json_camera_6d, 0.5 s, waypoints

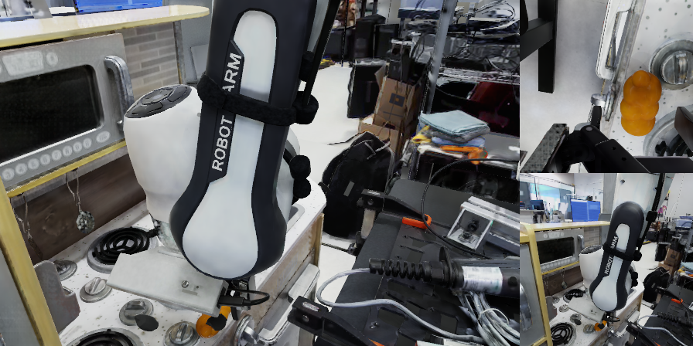R -69 203 576, 9 80 59, -94 -12 32, 68. Camera 488, 0 -88 -47
{"arm": {"position": [-0.069, 0.203, 0.576], "rotation": [-0.327, 0.582, -0.745, -0.940, -0.121, 0.319], "gripper": 0.068}}

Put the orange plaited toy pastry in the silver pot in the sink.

{"arm": {"position": [-0.071, 0.225, 0.593], "rotation": [-0.328, 0.575, -0.749, -0.941, -0.130, 0.311], "gripper": 0.068}}
